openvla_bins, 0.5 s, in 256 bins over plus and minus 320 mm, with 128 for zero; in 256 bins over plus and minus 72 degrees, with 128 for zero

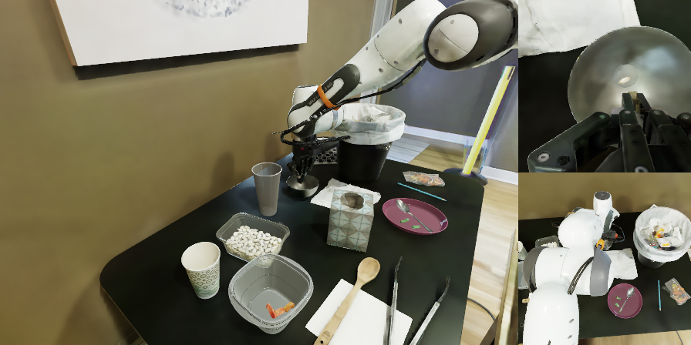R 159 27 997, 3 88 47, -80 30 -52, 9. Camera 562, -4 -88 -47

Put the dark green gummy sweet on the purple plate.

129 124 125 128 128 128 1
